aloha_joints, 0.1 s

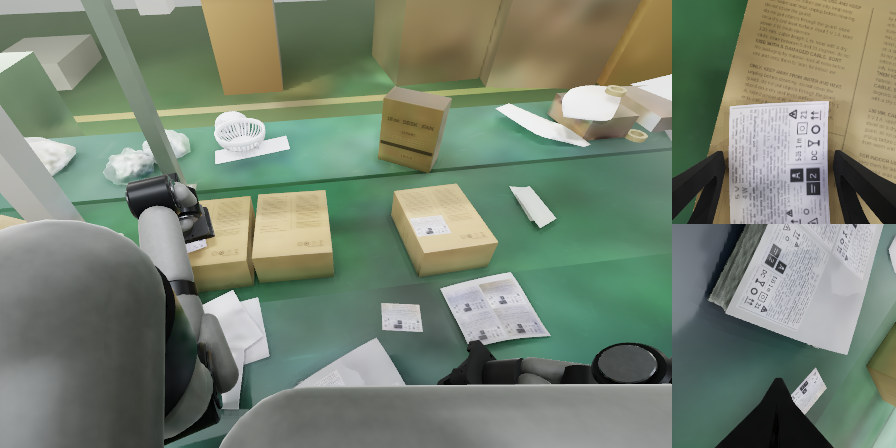R joints -54 73 -111 -123 -52 6 -5, 244 -101 99, 25 55 -80, 47 66 59, 0. L joints -6 6 24 -102 5 77 -1, 560 388 102, 48 19 -85, 37 -93 0, 67. Torso joints 668. Base. Camera 63 59 640, 70 1 -71, 0 -100 -1
[-0.103, 0.106, 0.418, -1.777, 0.084, 1.345, -0.018, 0.75, -0.938, 1.268, -1.931, -2.154, -0.902, 0.113, -0.092, 0.00, 0.668, 0.000, 0.000, 0.000]

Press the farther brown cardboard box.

[-0.104, 0.101, 0.420, -1.779, 0.083, 1.346, -0.015, 0.84, -0.938, 1.268, -1.931, -2.154, -0.902, 0.113, -0.092, 0.00, 0.668, 0.000, 0.000, 0.000]
